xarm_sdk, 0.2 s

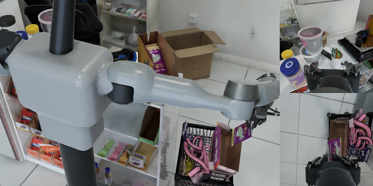R 467 -607 -45, 26 6 -96, -20 98 1, 16. L 302 441 241, 76 -33 -57, -41 -91 -2, 89. Camera -754 -606 1094, 70 31 -64, 41 -91 0
right.set_servo_cartesian([467.4, -607.3, -45.4, 179.4, 15.5, -168.7])
right.set_gripper_position(152)
left.set_servo_cartesian([301.8, 440.8, 241.0, -177.8, -55.6, -26.2])
left.set_gripper_position(850)

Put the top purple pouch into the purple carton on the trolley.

right.set_servo_cartesian([469.0, -607.8, -66.9, 180.8, 10.0, -166.8])
right.set_gripper_position(5)
